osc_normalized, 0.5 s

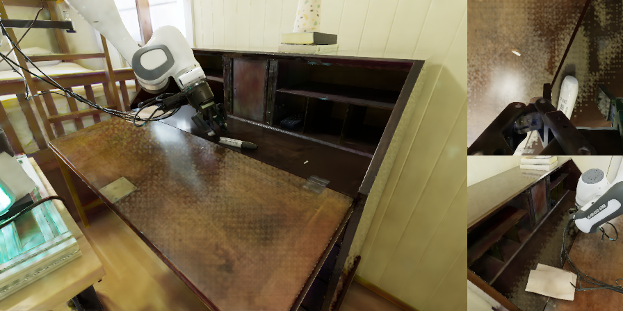R 520 -184 17, 12 -52 -85, 97 23 0, 47. Camera 60 -665 299, 65 60 -47, 68 -73 0

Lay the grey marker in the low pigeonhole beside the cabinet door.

[-0.001, -0.003, -0.001, 0.000, 0.000, 0.000, -0.10]
